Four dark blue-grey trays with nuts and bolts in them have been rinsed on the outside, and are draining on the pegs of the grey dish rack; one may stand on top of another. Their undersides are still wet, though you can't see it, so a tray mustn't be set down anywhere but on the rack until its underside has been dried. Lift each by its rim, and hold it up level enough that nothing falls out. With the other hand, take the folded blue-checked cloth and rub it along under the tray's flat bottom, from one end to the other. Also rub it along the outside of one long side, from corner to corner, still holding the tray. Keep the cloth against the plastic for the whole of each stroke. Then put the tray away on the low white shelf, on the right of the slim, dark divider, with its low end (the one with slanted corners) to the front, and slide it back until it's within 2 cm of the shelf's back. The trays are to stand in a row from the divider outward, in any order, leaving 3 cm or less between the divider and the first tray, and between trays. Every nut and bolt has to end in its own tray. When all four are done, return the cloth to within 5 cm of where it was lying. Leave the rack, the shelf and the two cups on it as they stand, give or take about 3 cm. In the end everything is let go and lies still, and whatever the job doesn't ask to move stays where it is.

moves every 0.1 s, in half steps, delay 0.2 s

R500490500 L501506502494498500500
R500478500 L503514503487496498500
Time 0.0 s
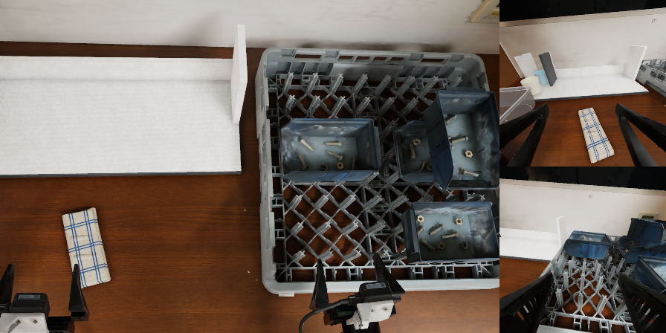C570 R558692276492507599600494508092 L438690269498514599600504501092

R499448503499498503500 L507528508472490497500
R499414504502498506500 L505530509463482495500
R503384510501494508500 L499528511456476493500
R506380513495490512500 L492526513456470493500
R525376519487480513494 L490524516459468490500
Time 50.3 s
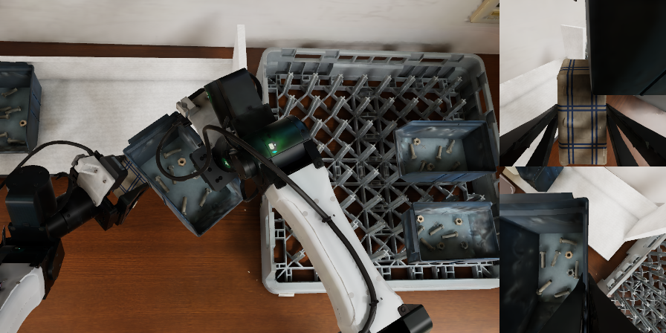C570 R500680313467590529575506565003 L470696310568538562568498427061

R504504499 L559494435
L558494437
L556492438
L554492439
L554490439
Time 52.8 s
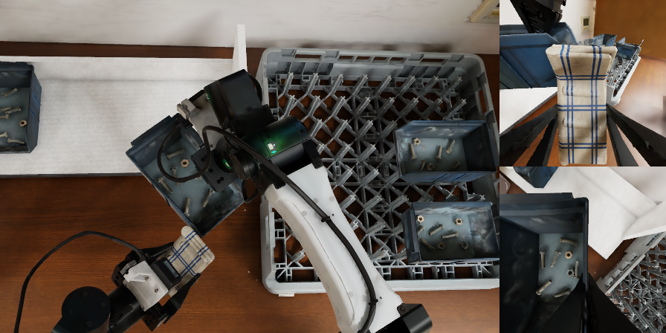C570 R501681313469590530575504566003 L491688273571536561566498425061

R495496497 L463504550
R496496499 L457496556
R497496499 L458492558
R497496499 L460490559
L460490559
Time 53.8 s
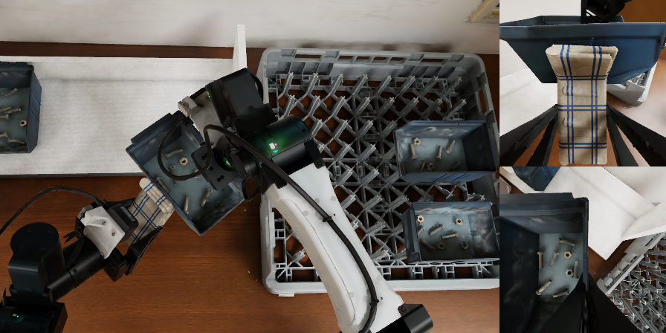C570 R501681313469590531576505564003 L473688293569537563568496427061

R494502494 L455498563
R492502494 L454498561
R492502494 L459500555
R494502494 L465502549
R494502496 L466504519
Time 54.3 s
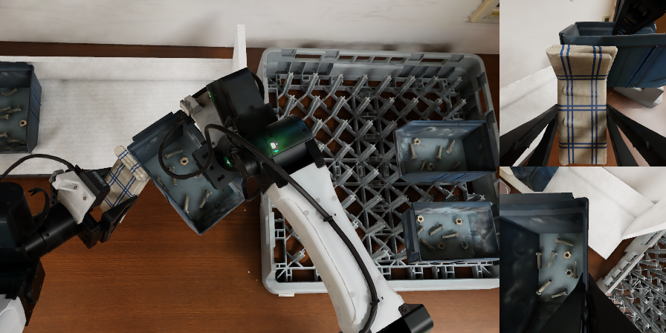C570 R501681313469590530577506563003 L462687306569536563568497427062

R494502496 L464506493
L462508472
R506502504 L461504462
R514502510502504493498 L479500469
R519504513502506493498 L496506476
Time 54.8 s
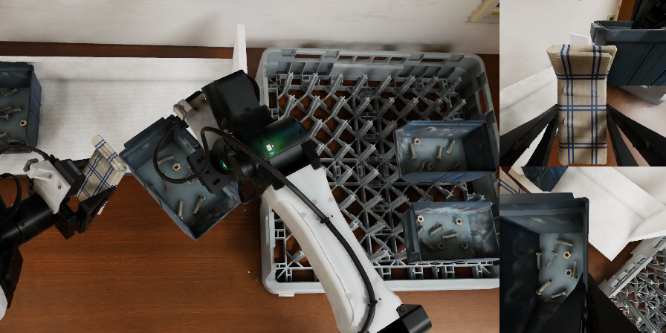C570 R498681311465590527574509567003 L453686305568537564569496428062

R516502516504508494498 L509516482497506499490
R514500518505508496498 L509520482495504497490
R514500517505508496498 L509520482495504497490
R508500512503506497498 L510520484495504497490
R505500509 L510514486495504497490
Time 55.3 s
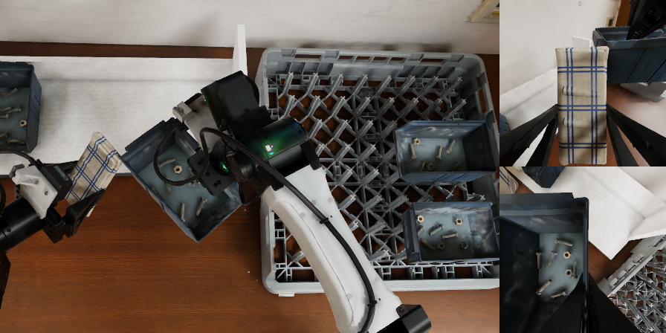C570 R499681311467590528574506567003 L452686304568536564569498428062

R502500506 L506506492
R499500504 L503504497
hold
hold
R500504500
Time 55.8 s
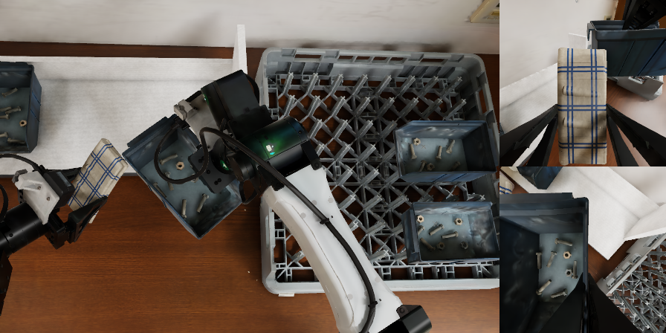C570 R499680312468590529575505566003 L453687302570536562568496426062

R500504500 L497498503
R500504500
hold
hold
hold
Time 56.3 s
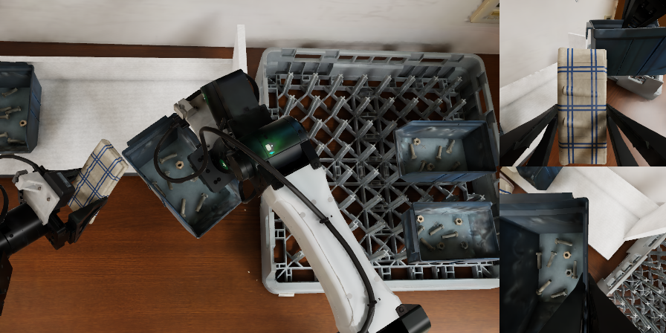C570 R499681312468590529575505565003 L453687302570536562568496426062

hold
hold
R502510493500508500498 L495508497497490505490
R505518488500516500498 L494518494492482509490
R512542471498534501498 L488540483482466514490
R521550453497550499498 L484562478473452519490
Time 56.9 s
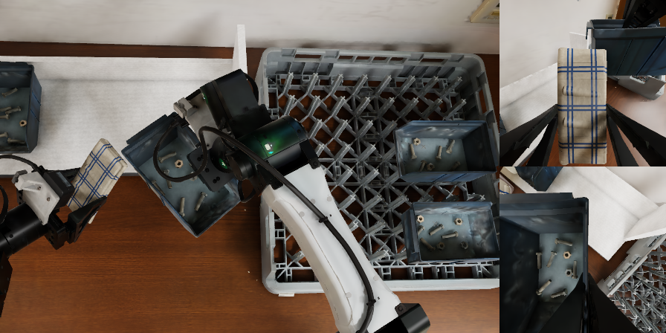C570 R499683313469590530577506563003 L452688302566538564570498429062

R521544441502562499498 L477576474463440522490
R520542437504570501498 L466584473457432524490
R524548438504576501498 L458586474454426521490
R530554442504580499498 L453584473454422521490
R533556445504584499498 L451584472455420517490
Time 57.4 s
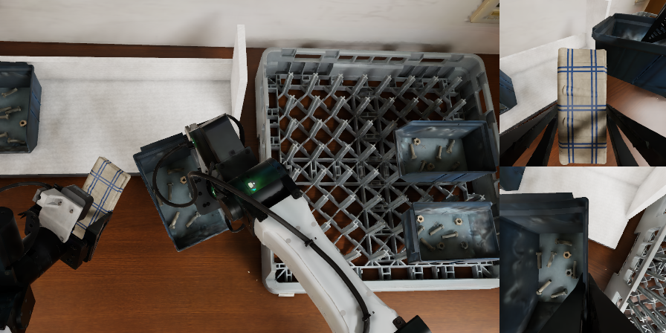C570 R501698305481591537594506533003 L452699295539560570588496453062

R532556448506584498498 L448580470456418514490
R532554450508584499498 L449582466455418510490
R533552452512584498498 L451584465454418506490
R532556456512578498498 L457578476461424504490
R530564463512574498498 L463566489469428502490
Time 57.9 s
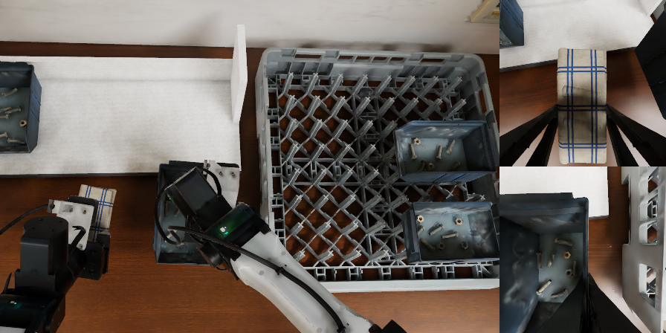C570 R504714294503592539599503485003 L447716286505585553600496496062

R527570472510556497498 L473562496481446500490
R528576476506540494498 L481564500489460499490
R525558481505524490498 L489550506496476501490
R523540486505514490498 L492544494494486502490
R518522490505506490498 L494532489493492504490
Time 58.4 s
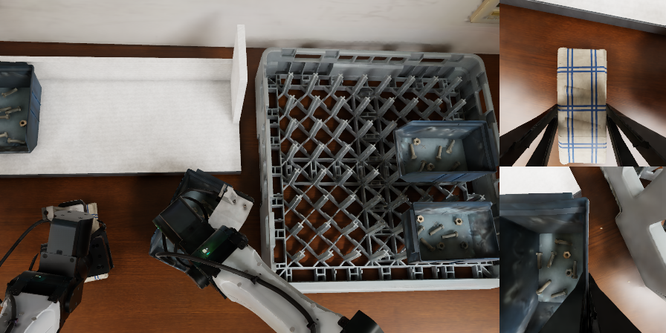C570 R506726289514591538588506453003 L443728286492591541596496528062

R518514490505502490498 L494526487493496504490
R517512488505500488498 L494520489495496504490
R517512488505500488498 L495518491495498504490
R517512488503500489498 L494520489495498504490
R517512488503500489498 L495518491495498504490
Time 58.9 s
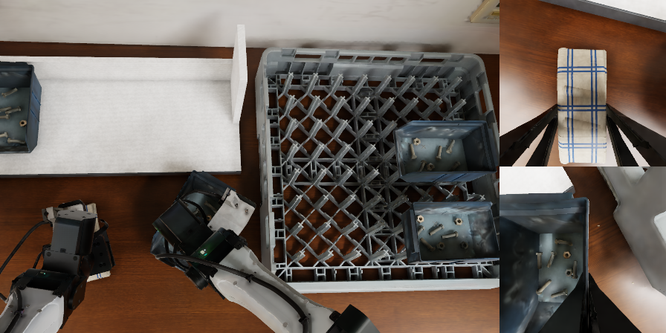C570 R506727289514591539587507451003 L443730285491591540596496529062

R514510491503500491498 L495516491495498504490
R509504495502500493498 L496508495
R506502498 L497504497
hold
hold
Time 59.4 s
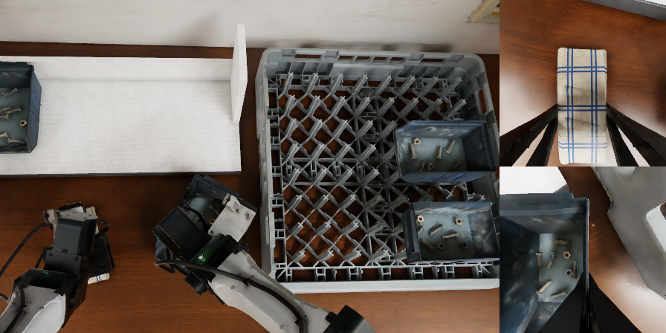C570 R508728288518590540587504451003 L442732284490592538595498530062

hold
hold
hold
R500500500500500500539 L503500501500500500531
R500500500500500500539 L500500500500500500531
R499500498500498500523 L501500502500500500519
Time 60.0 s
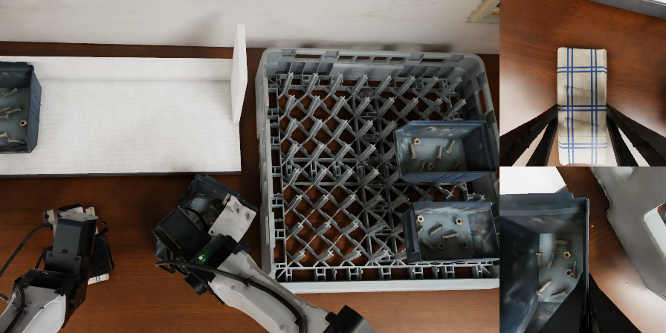C570 R508728288519590540587504451018 L442732284489592538595499530072

hold
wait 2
R495484491 L501482502
R493466483 L501466502
R488440476 L502442506
R481412479504502507500 L503412522510500499500
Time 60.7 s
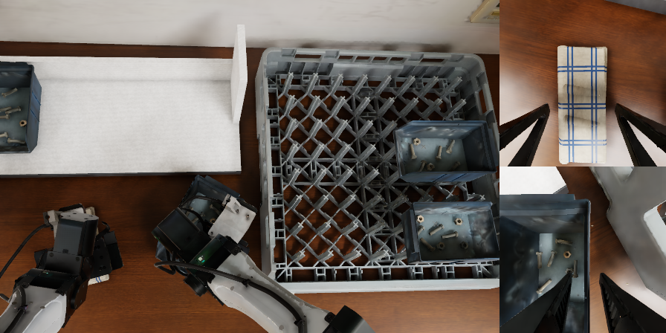C570 R508728286520590539588501452040 L442733281489594533595501530091

R472398490510504511500 L505408530514500498500
R470400497513504515500 L504416526514500498500
R494422500511508513500 L512440517514502498500
R518438503508512512500 L521454512515504500500
R562432503507524510500 L544452505516512499494
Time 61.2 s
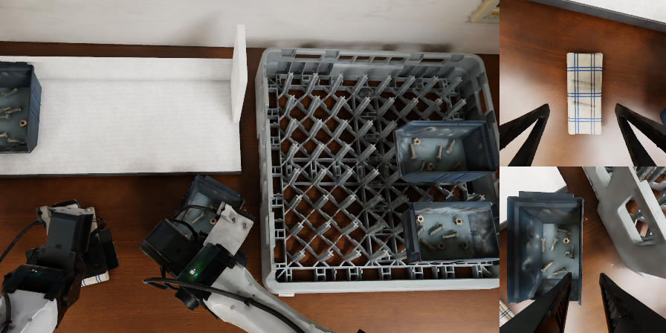C570 R507717280521590538588499453040 L442721282489593535595500530091

R601424499504532507500 L558446498517518501494
R633420497502542506500 L571438492517522501491
R642422496502544508500 L574438489517524501493
R645428493504546507500 L577440490517526501490
R647434493502546506500 L580436493517528501493
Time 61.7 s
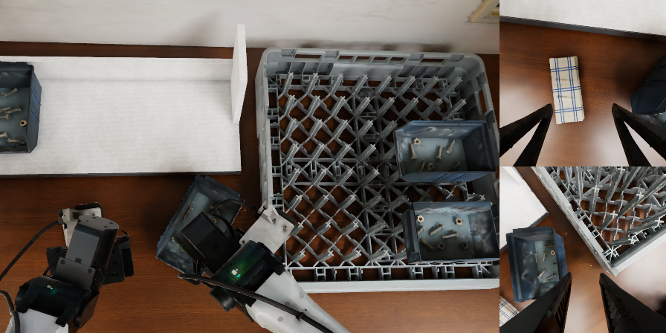C570 R526704279527590534577501437040 L455714280494590544599499515079

R648442490502546506500 L582440493517530501490
R648448490502546506500 L584442494517530501493
R649454488501544504500 L587450491517532501489
R651458485501544504500 L589456490515534501492
R653460486503544501500 L591464488513536502489
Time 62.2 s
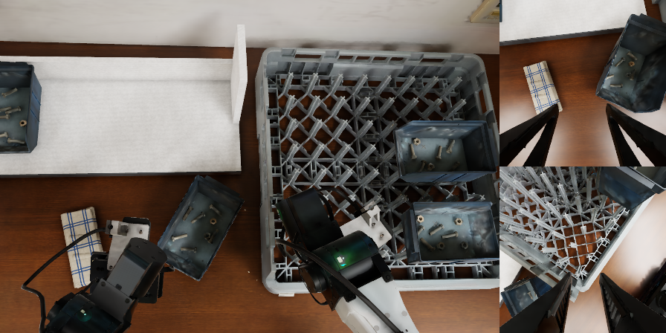C570 R562693278538590522545502411040 L475707275505586550599501489060

R652458489505542503500 L591470490513538502493
R651456493507542502500 L593480489511540503490
R649458494506542500500 L591486490510542505493
R617468498504532501500 L575486493509536503493
R587480503503522501500 L558484496509528503500
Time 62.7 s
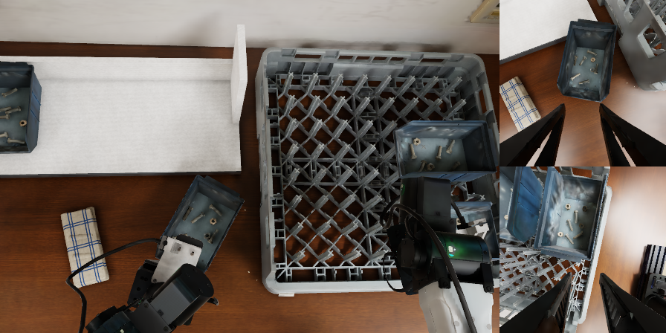C570 R593688275544590509512503401040 L492706271516584552594503465045

R547484508503508501500 L534480502506518500500
R522484510 L523480507506510500500
R509484510 L516478510506506498500
R507484510 L516480510505504496500
R507484510 L514478510505504496500
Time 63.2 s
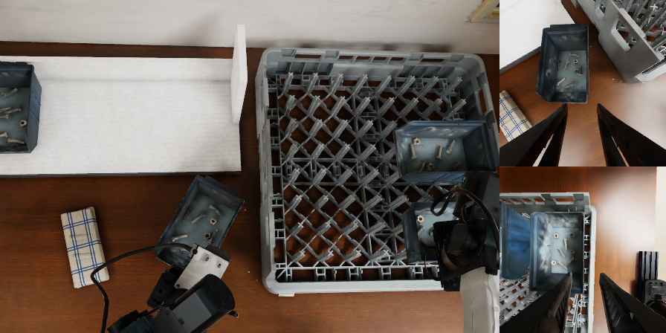C570 R602687274544590503503502400040 L497707270520584551589506456041

R507484508 L513480508503504497500
R506488504 L511484507
R503494501 L505490503
hold
hold
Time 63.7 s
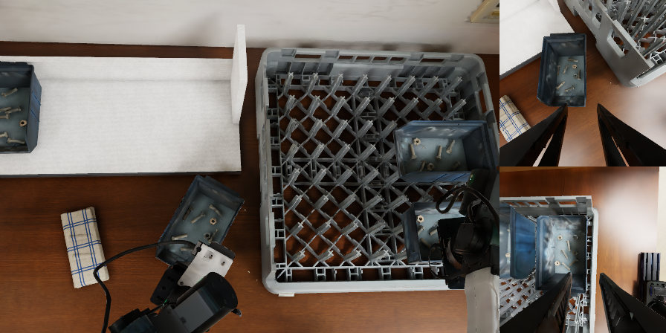C570 R603685275544590505503504400040 L499704271522582553589506455041

hold
hold
hold
hold
hold
hold
